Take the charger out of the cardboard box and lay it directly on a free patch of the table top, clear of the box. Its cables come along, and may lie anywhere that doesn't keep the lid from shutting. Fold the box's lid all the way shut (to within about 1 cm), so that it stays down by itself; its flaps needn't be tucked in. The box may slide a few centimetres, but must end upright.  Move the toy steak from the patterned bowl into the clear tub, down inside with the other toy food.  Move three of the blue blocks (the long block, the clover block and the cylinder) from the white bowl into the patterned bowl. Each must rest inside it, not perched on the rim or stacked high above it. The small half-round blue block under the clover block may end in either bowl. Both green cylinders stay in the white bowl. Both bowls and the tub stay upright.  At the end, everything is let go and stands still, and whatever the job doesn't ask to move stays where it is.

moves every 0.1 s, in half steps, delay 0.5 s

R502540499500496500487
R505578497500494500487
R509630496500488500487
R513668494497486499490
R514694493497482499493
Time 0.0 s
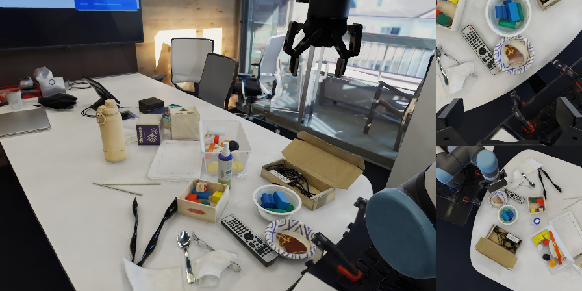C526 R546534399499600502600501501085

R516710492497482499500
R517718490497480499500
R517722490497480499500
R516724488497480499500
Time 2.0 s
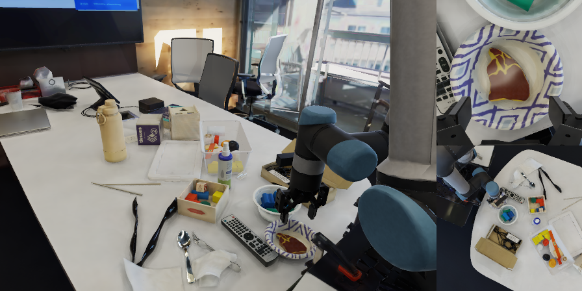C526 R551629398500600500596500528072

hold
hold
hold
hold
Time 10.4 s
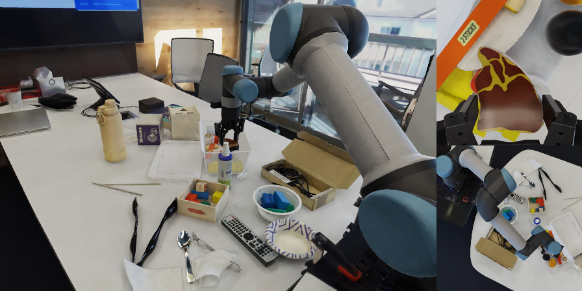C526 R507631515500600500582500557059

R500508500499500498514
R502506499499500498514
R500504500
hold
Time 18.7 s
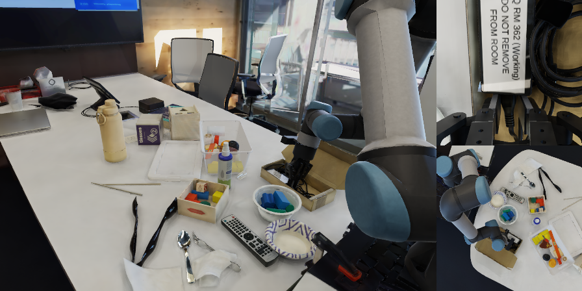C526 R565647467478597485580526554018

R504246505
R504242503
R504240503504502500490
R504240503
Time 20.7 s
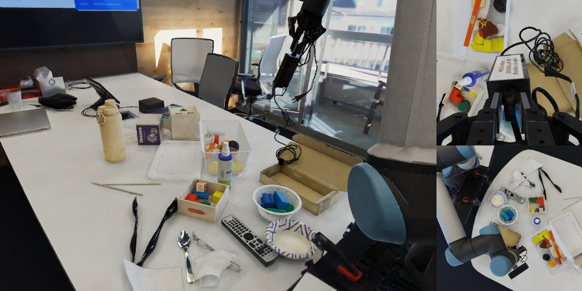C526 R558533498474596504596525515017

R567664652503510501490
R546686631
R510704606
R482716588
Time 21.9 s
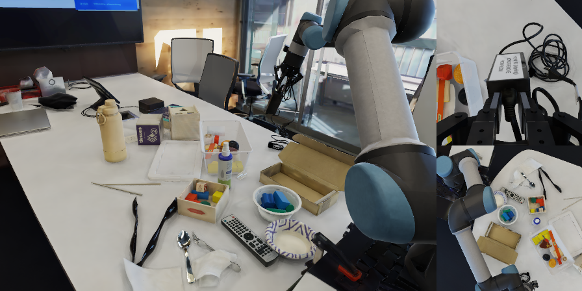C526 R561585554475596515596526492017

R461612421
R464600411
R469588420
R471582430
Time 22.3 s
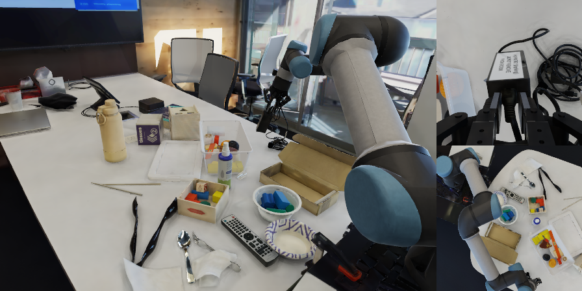C526 R553610558475596515596526492017

R472578445
R473576457
R476572467
R477574475
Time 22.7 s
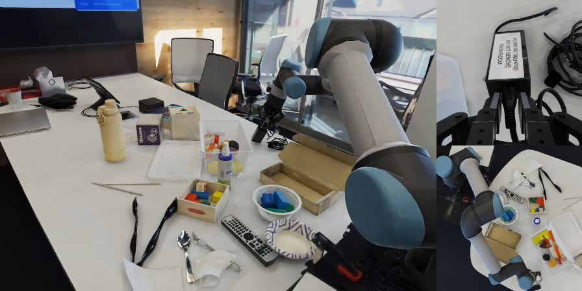C526 R548626550475596515596526492017

R481566483
R483560488
R488546493
R491534495
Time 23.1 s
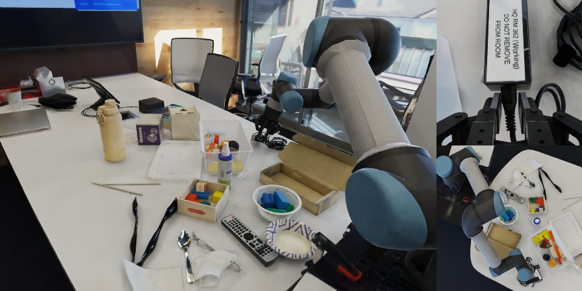C526 R544636542475596515596526492017

R495522498502500499514
R497512499502500499514
R500506500502500499514
R500504500500500500514
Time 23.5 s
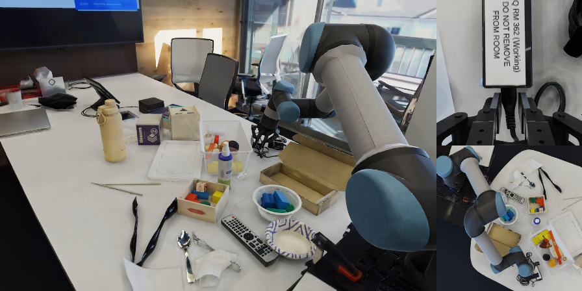C526 R542644540475596515596526493017

R501504497500500500513
hold
hold
hold
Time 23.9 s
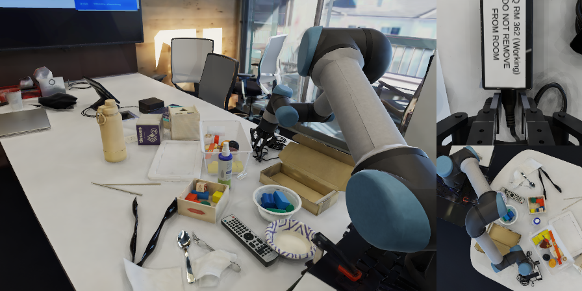C526 R541647539475596516596526493017

hold
hold
hold
R511462495
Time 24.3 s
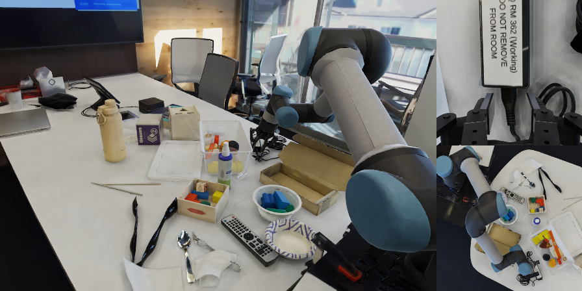C526 R541648539475596516596526493030

R522424490
R537376480497492499500
R550338474497484499500
R564316467495470498500
R575304462494460496500
R598314449494452496500
R617328438491446495500
R641360424491444495500
R659386416491442495500
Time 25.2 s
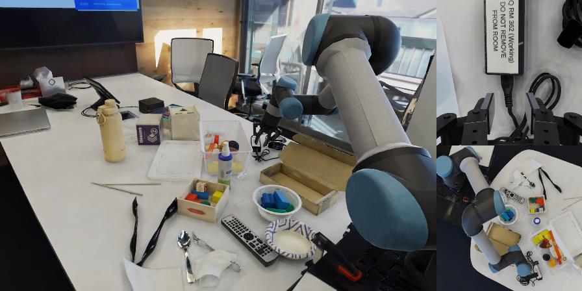C526 R544637537475596514596526495030

R673418407491442495500
R682440403491442495500
R686468398491442495500
R688492398489442496500
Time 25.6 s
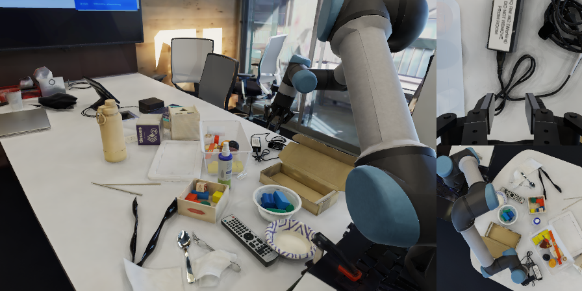C526 R555616531475597506596524512030

R668512407492450497500
R651526417493458499500
R607522441496472500500
R571514462497482499500
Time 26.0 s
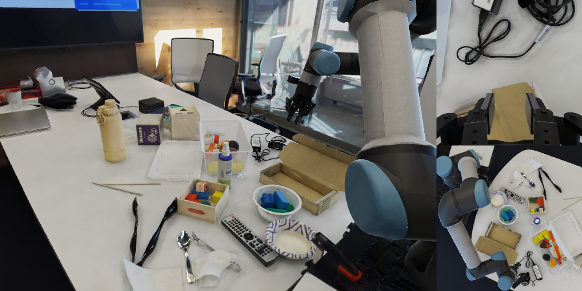C526 R572606522476597497592523531030

R539504479499490498500
R520498491
R512494497
R506492499
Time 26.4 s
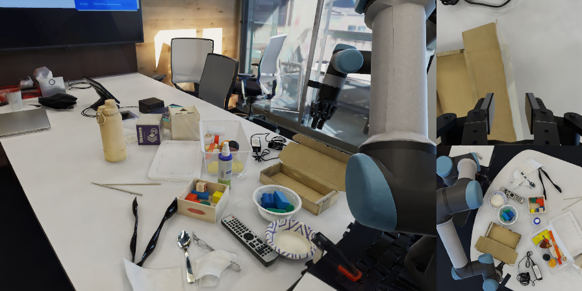C526 R595607509479597488582524552030

R504492500
R503494501
R501496502
hold
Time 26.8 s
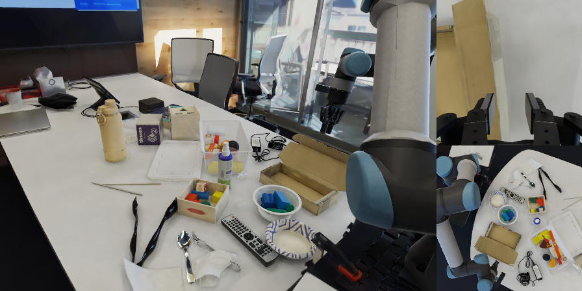C526 R601609506480597485579524556030

hold
hold
hold
R488514494497494504500
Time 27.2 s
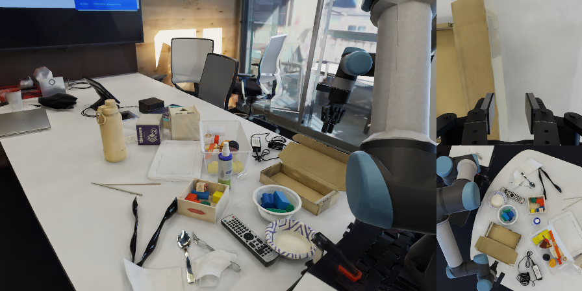C526 R602608506481597486579524557030

R481528487496488506500
R473550480494486507500
R467570476494484507500
R466584474496488506500
R468594475497492504500
R471594476
R475592479
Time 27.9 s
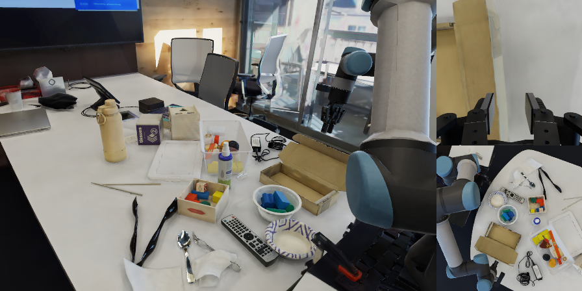C526 R602609505480597485578525558030

R477584480495498504500
R480576481493500508500
R481564483483500519500
R483552484471500532500
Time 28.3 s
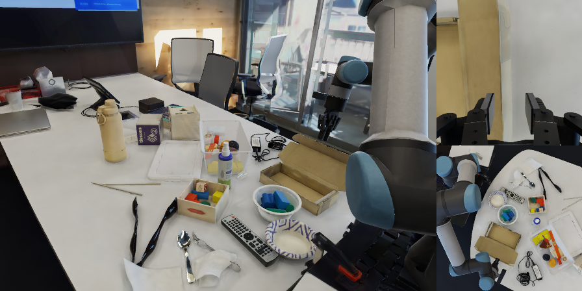C526 R598617503479596483574527561030

R485536487457500549500
R488524488446500563500
R491512491438500574500
R494502492434500580500
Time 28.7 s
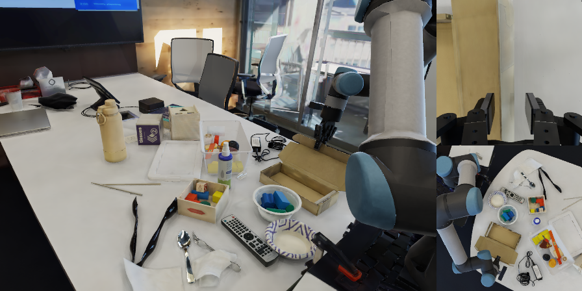C526 R596626501478596482573529562030

R498502496437500576489
R503504501441500572489
R503506501453502555489
R503506501466502540490
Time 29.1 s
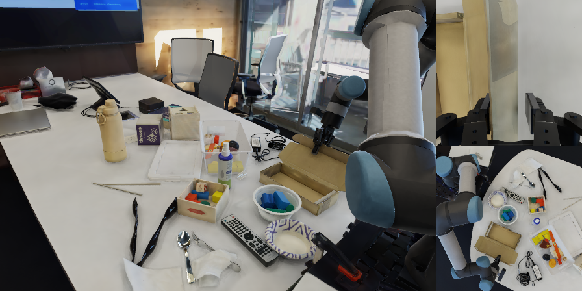C526 R594631500462587468566550556030

R502506499479502525475
R501508497487500515481
R501508497493500508481
R500508496495500504481
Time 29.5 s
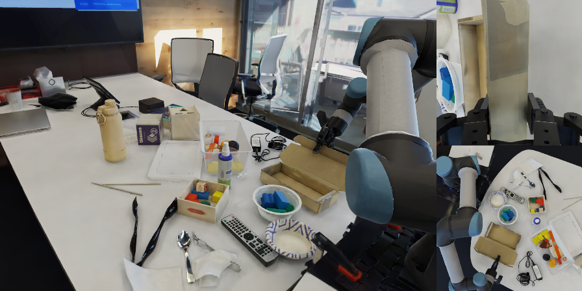C526 R594631499439560448546580539027

R498508496496500502488
R499506498498500501494
R499506498498500501494
R500504500500500500494
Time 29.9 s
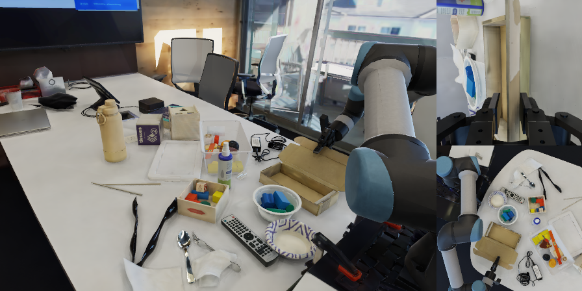C526 R594631500432545443535589529016

hold
hold
hold
hold
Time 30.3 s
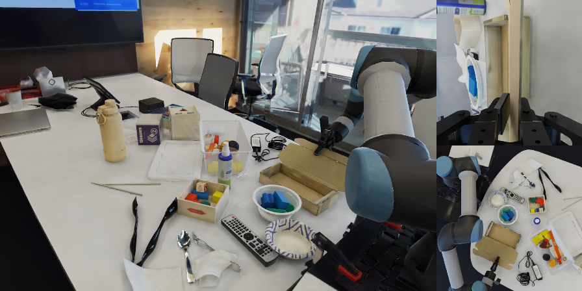C526 R594631499431543442533590528006

hold
hold
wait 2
R499486498507500492494
R496474497513500485494
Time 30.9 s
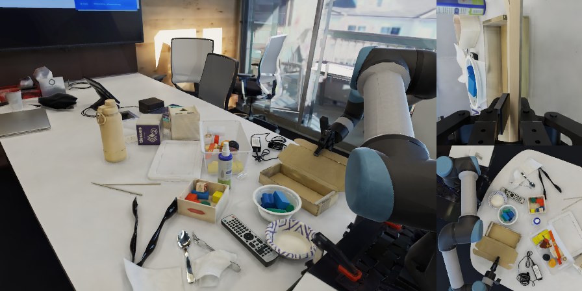C526 R594632499431543442533590528006

R493458494524500471494
R489442492532500460494
R482432486545500446494
R475424481555500434494
R467424473562500426494
R461426470567500422494
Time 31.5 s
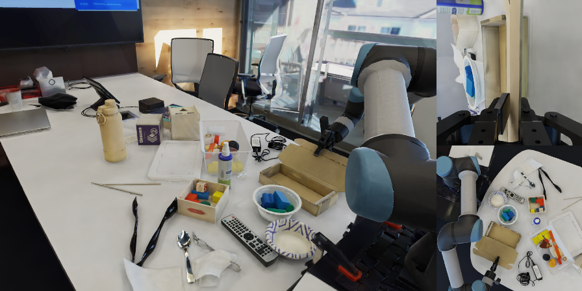C526 R594631499432546443536589530006

R456434463569500421494
R452440459571500420494
R445452453572500419494
R440462449572500417494
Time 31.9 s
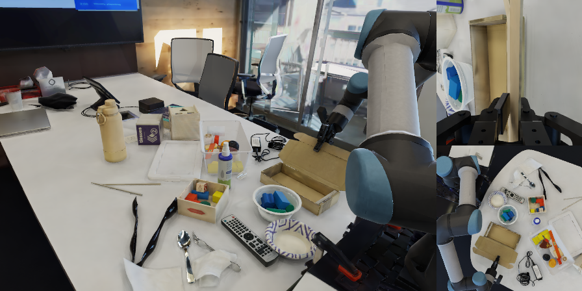C526 R592625498444568452552574543006

R433474443572502417494
R427484439572502419494
R424496437572502419494
R422506433572500419494
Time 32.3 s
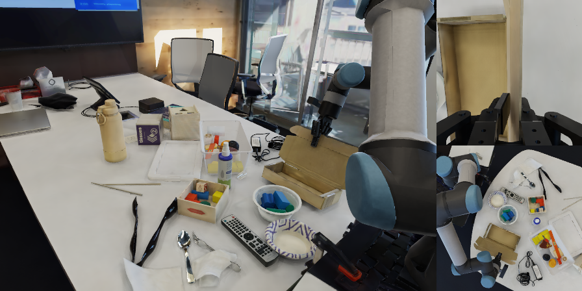C526 R587618494471592474570539560006

R426514438568500424494
R432522441564500430494
R439528447555500439540
R446534451548500446540
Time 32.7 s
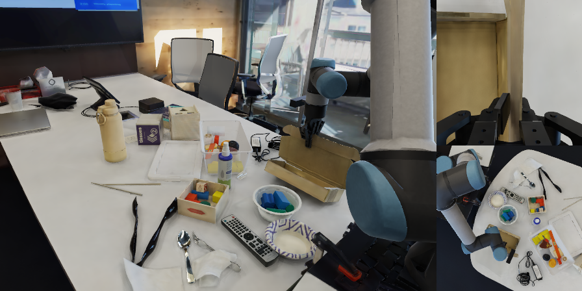C526 R580616487505600503576495565006

R450540455528500469540
R453546458509500491540
R454554460484500518540
R454560460468500540538
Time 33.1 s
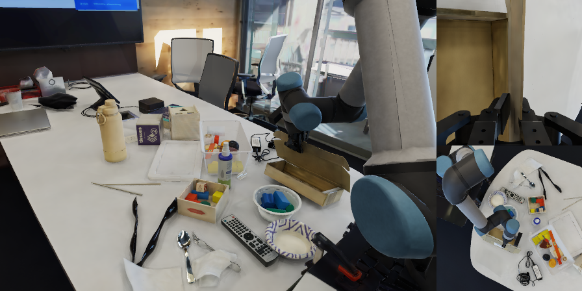C526 R571618480536588530567453558006

R453564458451500556522
R453562458442500569519
R456556463437500576516
R460548468434500580507
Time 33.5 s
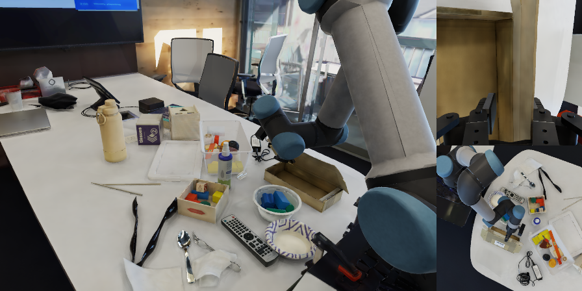C526 R565623475549577541559436550035

R469538477434500580500
R475528485434502580500
R483518492439502573500
R490510498445502566500
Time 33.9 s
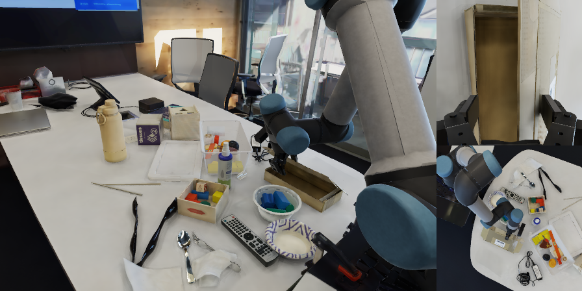C526 R560631470531591526569459559062

R496508500459502553500
R499506503468502540500
R499504503480500527500
R501504502488500517500
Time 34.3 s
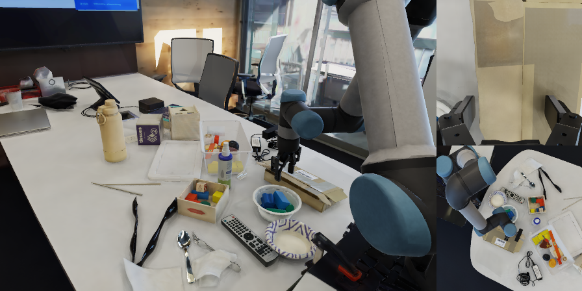C526 R556638466500600499576501565065

R501502502493500508500
hold
hold
hold
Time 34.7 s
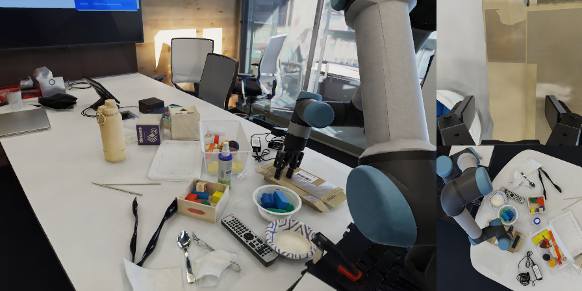C526 R555639466477595480573531561065

hold
hold
hold
R498464496
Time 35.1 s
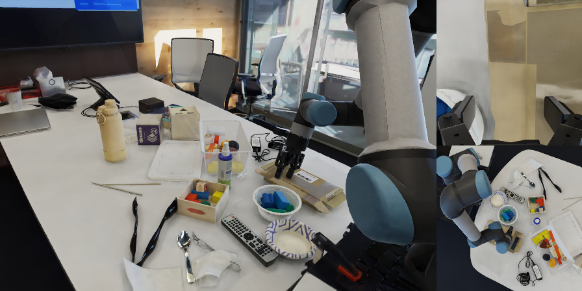C526 R555639466472593476571537560065

R498426492
R495402476505490502500
R495386461511480504500
R491402449519460507509
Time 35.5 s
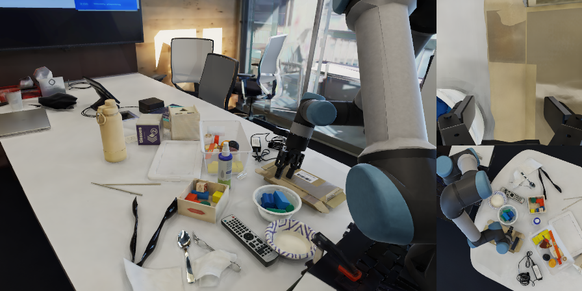C526 R555639466472593476571537560065

R491424443526444508509
R489448439530432508509
R491466438535426508509
R490480436536422510500
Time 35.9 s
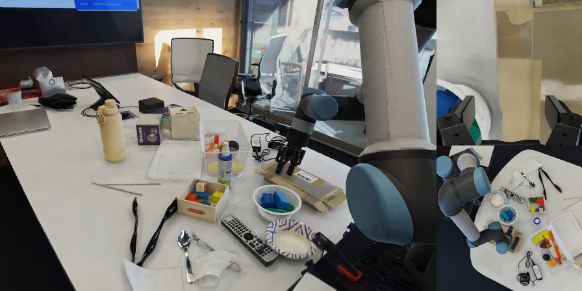C526 R555633465472593475570538560065

R490486436538420511500
R489492434538420511500
R489496434538420511500
R489498434538420511500
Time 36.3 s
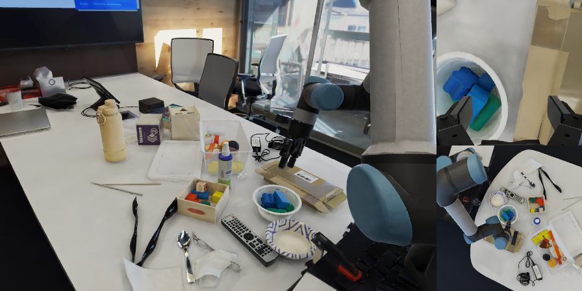C526 R554624459473594478555534576072

R488500437537420509500
R488506433535428508500
R487510431530434508500
R490508445522454505500
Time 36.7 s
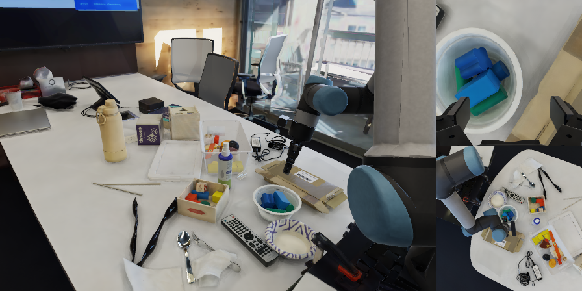C526 R553623451475596484526523594074

R491504462515470504500
R494500478510482502500
R495496489505492502500
R497496495
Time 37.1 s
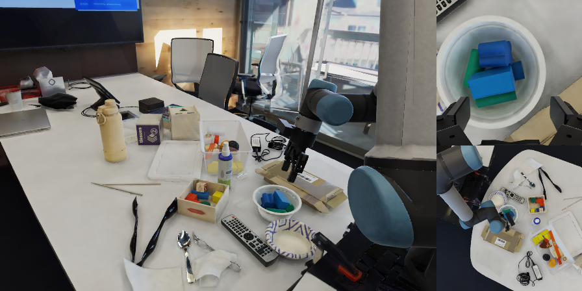C526 R552623443476596490494509599074

R497494499
R498496501
R498496501
hold
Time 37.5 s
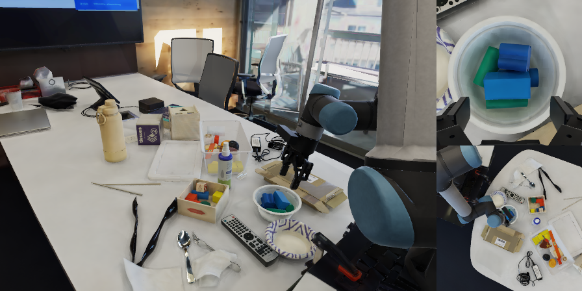C526 R551625438475597492479502598074

hold
hold
hold
hold
